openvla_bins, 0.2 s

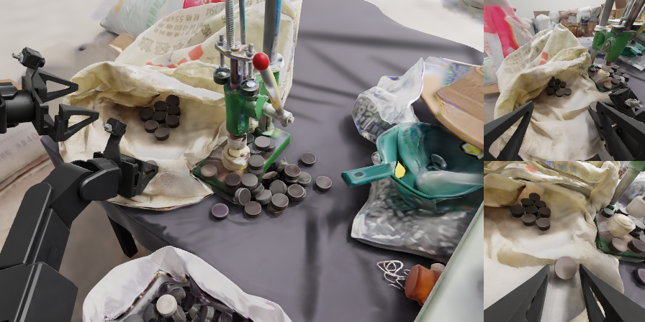R -198 13 825, 48 -15 86, 86 25 -44, 46. L -304 -114 765, 75 -18 64, 59 61 -53, 99. Camera 665, 0 -67 -75

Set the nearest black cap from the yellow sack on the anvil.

128 128 128 127 128 129 104 128 128 128 128 128 128 253
